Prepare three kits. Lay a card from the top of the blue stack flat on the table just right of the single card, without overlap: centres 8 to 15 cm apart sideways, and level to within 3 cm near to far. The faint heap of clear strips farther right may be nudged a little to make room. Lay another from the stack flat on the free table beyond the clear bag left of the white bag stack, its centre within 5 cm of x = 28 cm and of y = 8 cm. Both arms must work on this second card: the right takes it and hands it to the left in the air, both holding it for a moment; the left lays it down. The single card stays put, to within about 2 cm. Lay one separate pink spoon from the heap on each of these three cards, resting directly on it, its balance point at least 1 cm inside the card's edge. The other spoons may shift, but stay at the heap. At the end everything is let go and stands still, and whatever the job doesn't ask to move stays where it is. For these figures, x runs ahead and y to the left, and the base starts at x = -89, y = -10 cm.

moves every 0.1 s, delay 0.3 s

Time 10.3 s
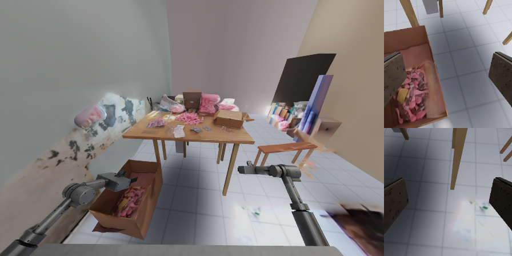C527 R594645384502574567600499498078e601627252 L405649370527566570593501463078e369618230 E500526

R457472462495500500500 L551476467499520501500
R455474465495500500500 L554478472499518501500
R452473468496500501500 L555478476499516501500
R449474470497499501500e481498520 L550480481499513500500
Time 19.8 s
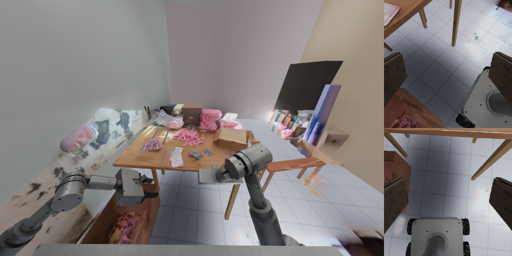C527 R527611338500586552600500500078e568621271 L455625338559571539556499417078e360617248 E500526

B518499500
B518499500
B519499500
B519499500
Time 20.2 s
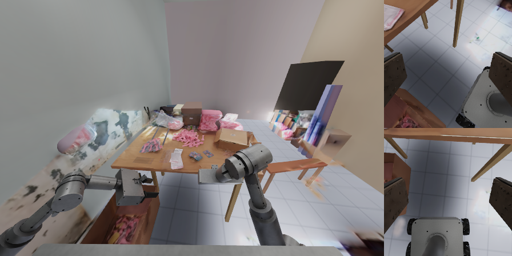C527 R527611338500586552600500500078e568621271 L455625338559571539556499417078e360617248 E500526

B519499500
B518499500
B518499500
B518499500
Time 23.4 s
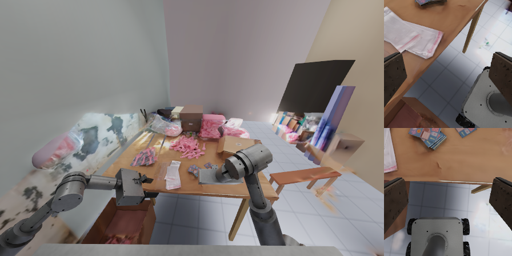C527 R527611338500586552600500500078e568621271 L455625338559571539556499417078e360617248 E500526

B518499500
B518499500
B518499500
B519499500
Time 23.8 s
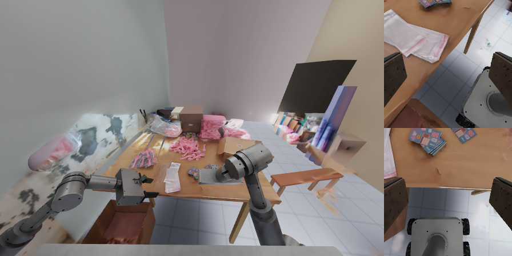C527 R527611338500586552600500500078e568621271 L455625338559571539556499417078e360617248 E500526

B519499500
B519499500
B518499500
B518499500
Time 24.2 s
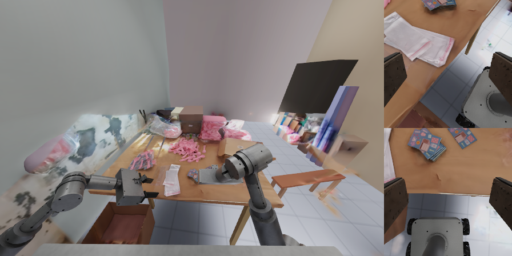C527 R527611338500586552600500500078e568621271 L455625338559571539556499417078e360617248 E500526

B518499500
B518499500
B518499500
B518499500
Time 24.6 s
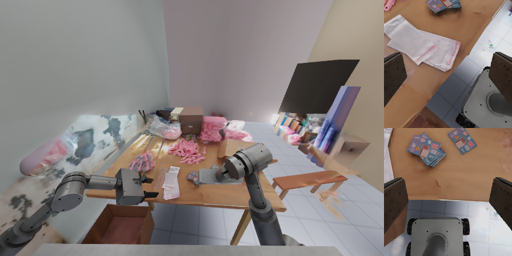C527 R527611338500586552600500500078e568621271 L455625338559571539556499417078e360617248 E500526

B518499500
B519499500
B519499500
B519499500
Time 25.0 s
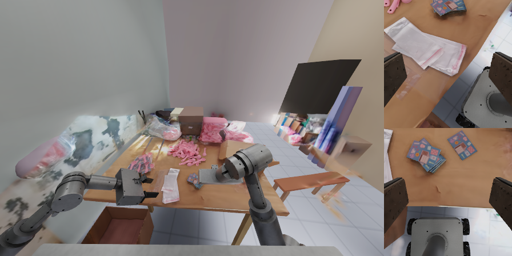C527 R527611338500586552600500500078e568621271 L455625338559571539556499417078e360617248 E500526

B518499500
B518499500
B518499500
B518499500
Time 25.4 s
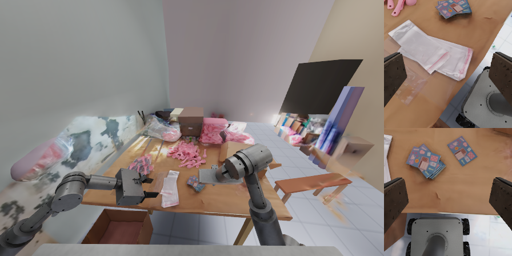C527 R527611338500586552600500500078e568621271 L455625338559571539556499417078e360617248 E500526

B518499500
B519499500
B519499500
B519499500
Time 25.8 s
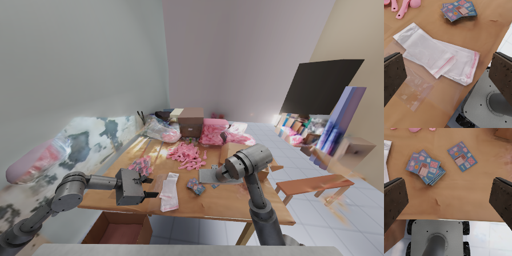C527 R527611338500586552600500500078e568621271 L455625338559571539556499417078e360617248 E500526

B518499500
B518498500
B518498500
B518499500
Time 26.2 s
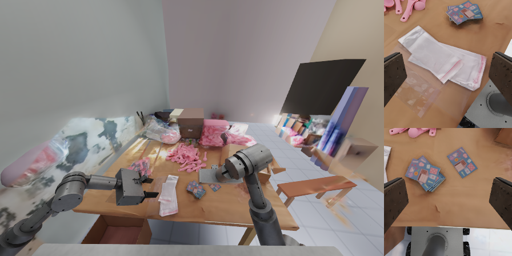C527 R527611338500586552600500500078e568621271 L455625338559571539556499417078e360617248 E500526

B518499500
B518499500
B518499500
B519499500
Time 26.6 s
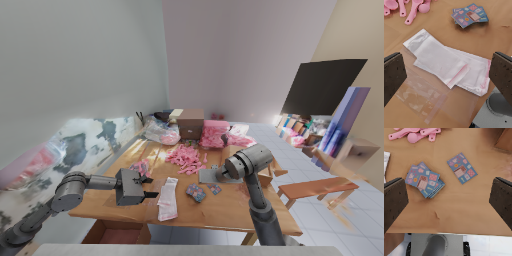C527 R527611338500586552600500500078e568621271 L455625338559571539556499417078e360617248 E500526

B519499500
B519499500
B518499500
B518499500
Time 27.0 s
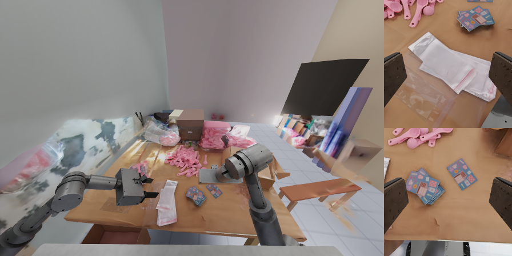C527 R527611338500586552600500500078e568621271 L455625338559571539556499417078e360617248 E500526

B518499500
B518499500
B518499500
B518499500
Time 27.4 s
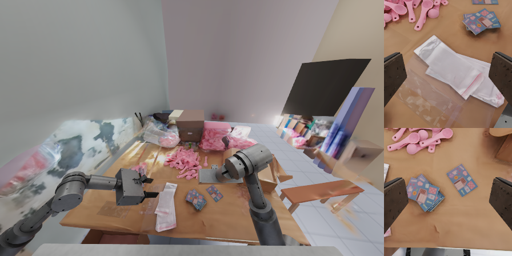C527 R527611338500586552600500500078e568621271 L455625338559571539556499417078e360617248 E500526

B518499500
B519499500
B519499500
B519499500
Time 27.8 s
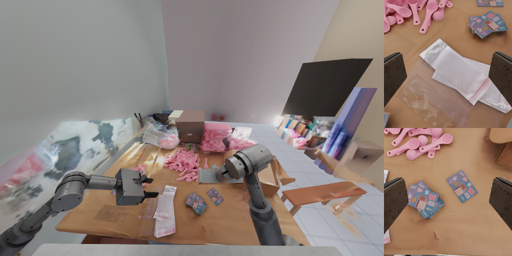C527 R527611338500586552600500500078e568621271 L455625338559571539556499417078e360617248 E500526

B518499500
B518499500
B518499500
B518499500
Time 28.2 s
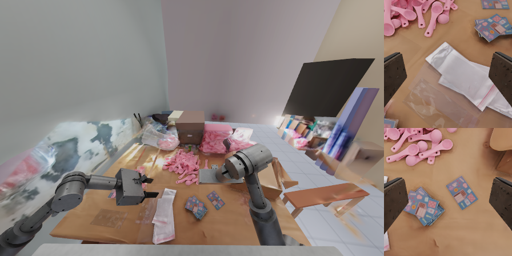C527 R527611338500586552600500500078e568621271 L455625338559571539556499417078e360617248 E500526

B519499500
B519499500
B519499500
B518499500
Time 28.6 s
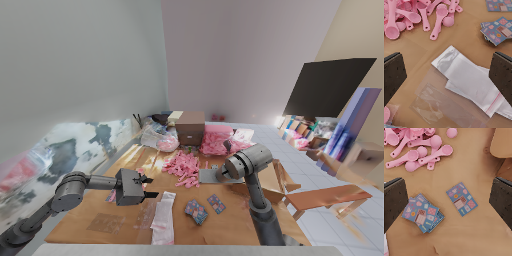C527 R527611338500586552600500500078e568621271 L455625338559571539556499417078e360617248 E500526

B518499500
B518499500
B513499500
B508499500
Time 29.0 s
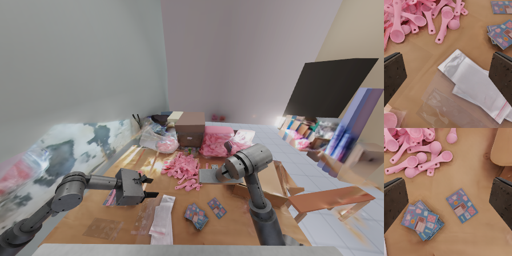C527 R527611338500586552600500500078e568621271 L455625338559571539556499417078e360617248 E500526

hold
hold
hold
hold
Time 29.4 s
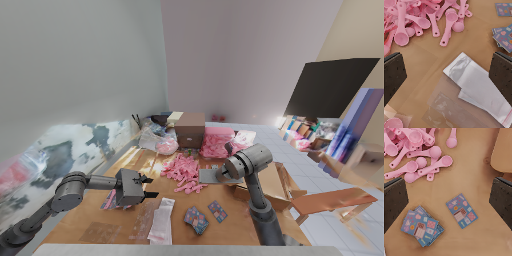C527 R527611338500586552600500500078e568621271 L455625338559571539556499417078e360617248 E500528

E500626
E500626
E500579
E500520
hold
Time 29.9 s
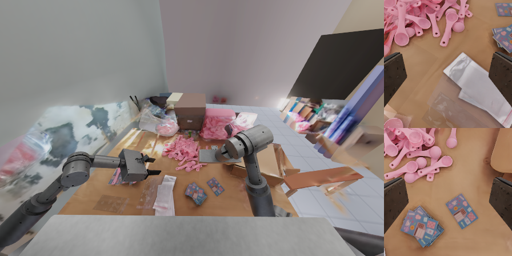C542 R527608337500586552600500500078e568618270 L455622337559571539555499417078e360614248 E500538

hold
R494507494497494498500
R489514487495488497500
R486518484492482495500e513502511
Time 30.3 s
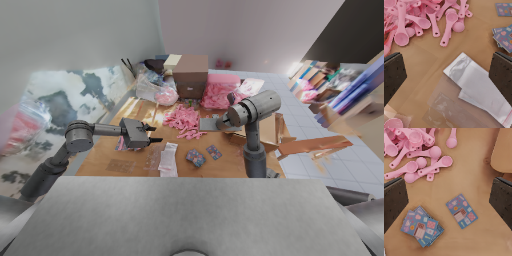C552 R527606336500586552600500499078e568616269 L456620337559571539555499417078e360613248 E500552

R484521483490477493500e514501518
R485520484490475493500
R486520484489474493500
R487519485489474493500e507497517
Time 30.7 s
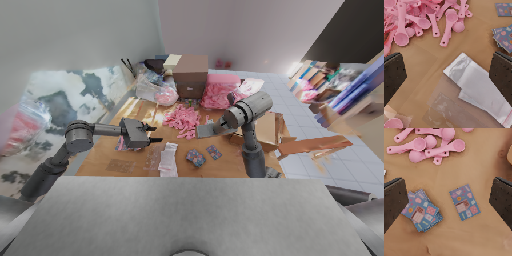C552 R523612331496590544598496517078e570617270 L456620337559571539555499417078e360613248 E500552

R488519486490474493500e507496520
R489521487490474492500
R488522486489474492500
R489524487489475493500
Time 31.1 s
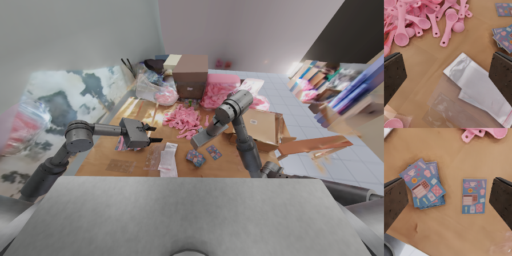C552 R516622324492597524580492560078e573616277 L456620337559571539555499417078e360613248 E500552

R490527489490477494500
R494529492493483495500e508499509
R497530496496489497500e512501506
R499524499498495498500
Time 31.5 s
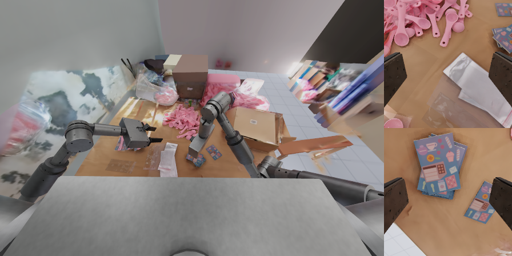C552 R511632318497600505550497587078e574615281 L456620337559571539555499417078e360613248 E500552

R500517500
R500509500
hold
hold
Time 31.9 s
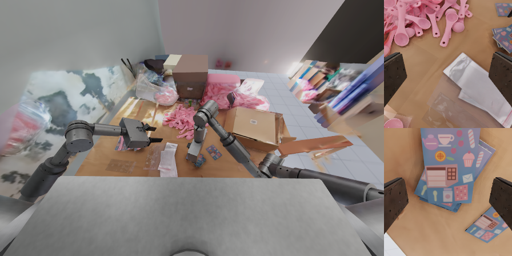C552 R509643316501600500537500593078e577616283 L456620337559571539555499417078e360613248 E500552

hold
R500506501
R500513503
R500512502
R500509500
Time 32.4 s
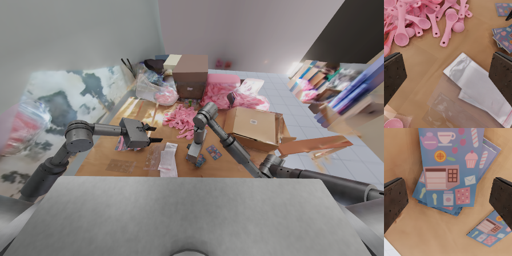C552 R509646316501600499537500593078e578616282 L456620337559571539555499417078e360613248 E500552

R500506500
R500504500
hold
hold
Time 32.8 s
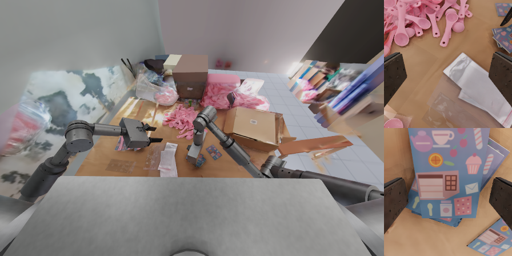C552 R509650317501600499537500593078e579617281 L456620337559571539555499417078e360613248 E500552

hold
hold
R500499500500500500479
R500499500500500500479
R500500500500500500494
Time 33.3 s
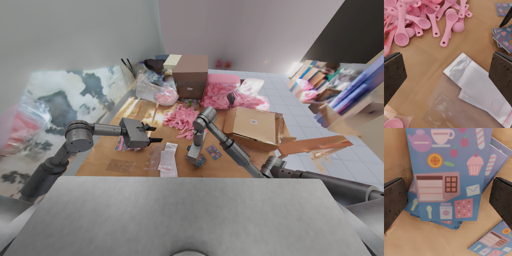C552 R509651317501600499537500593078e580617281 L456620337559571539555499417078e360613248 E500552

hold
hold
hold
hold
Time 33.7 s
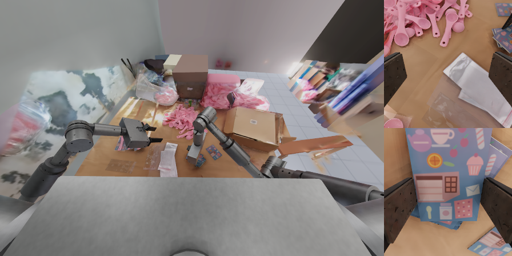C552 R509651317501600499537500593060e580617281 L456620337559571539555499417078e360613248 E500552

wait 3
R501489500500501500500
R503479500
R519480502500512500500
R535483504500522500500
R541491505500526500500
R540497504500529500500
R539500503500529500500
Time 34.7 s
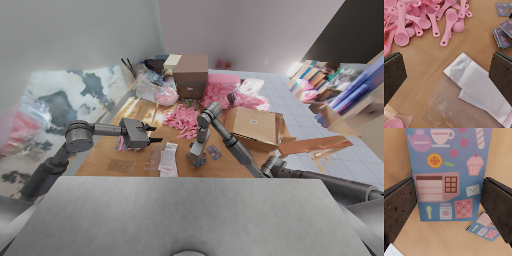C552 R515644317501600500548500588060e580617280 L456620337559571539555499417078e360613248 E500552

R538501503500529500500
R539504504500529500500
R540507504501529500500
R537520502500525500500
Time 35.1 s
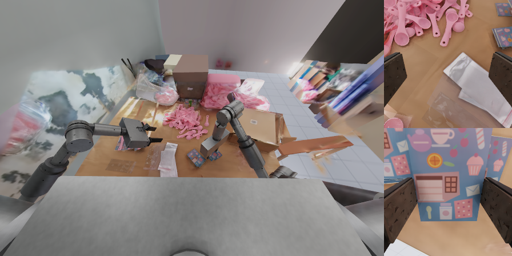C552 R532643319500600499581500559060e587620272 L456620337559571539555499417078e360613248 E500552

R533533500500521500500
R532525499500512500500
R532513499
R525505499
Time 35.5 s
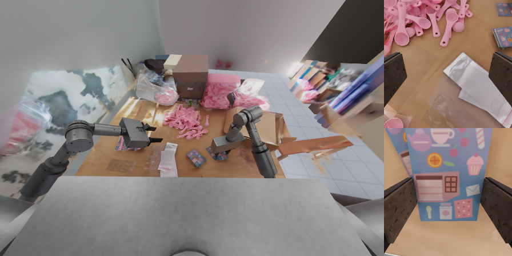C552 R548649320500600500598500522060e593623261 L456620337559571539555499417078e360613248 E500552

R519502499
R509500500
R502500500
hold
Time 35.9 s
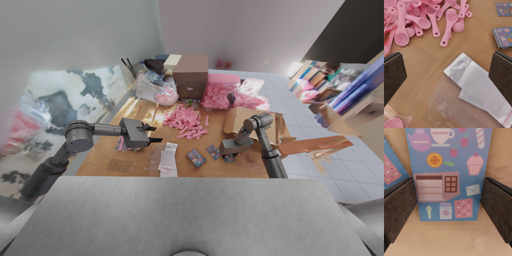C552 R560655320500600500599500515060e600623253 L456620337559571539555499417078e360613248 E500552

hold
R500499500500500500509
R500499500500500500509
hold
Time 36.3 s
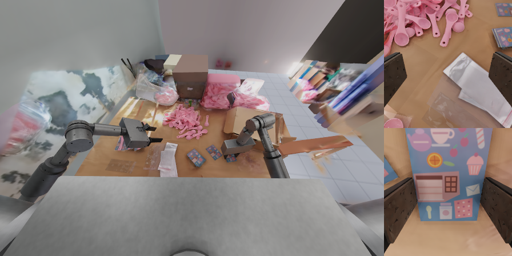C552 R561655320500600500599500515060e601623253 L456620337559571539555499417078e360613248 E500552

R500499500
R500491500
R500483500
R494471501500496500500
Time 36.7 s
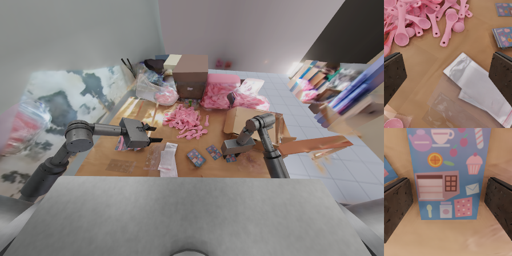C552 R561655320500600500599500515069e601623253 L456620337559571539555499417078e360613248 E500552

R487462501500493500500
R467474501500490500509
R449488501500487500509
R444494500501484501500
